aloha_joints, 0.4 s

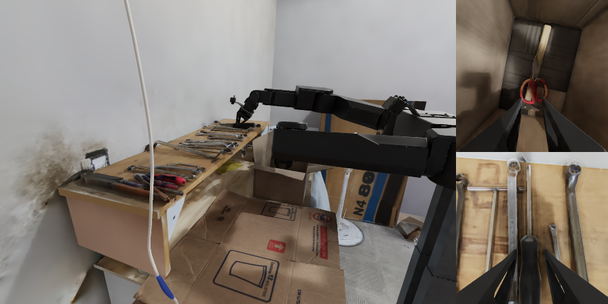R joints -100 35 96 -54 -96 -13 64, 682 -306 302, 51 6 -86, 11 -99 -1, 46. L joints 87 8 -103 73 89 2 -55, 428 -216 125, 10 -37 -93, -98 -18 -3, 33. Camera 288 771 529, 37 -87 -32, -92 -39 0
[1.524, 0.142, -1.793, 1.267, 1.561, 0.027, -0.966, 0.33, -1.752, 0.614, 1.679, -0.943, -1.679, -0.226, 1.118, 0.46]

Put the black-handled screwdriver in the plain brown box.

[1.676, 0.109, -1.661, 1.310, 1.693, 0.020, -1.096, 0.34, -1.746, 0.615, 1.683, -0.949, -1.679, -0.228, 1.118, 0.00]
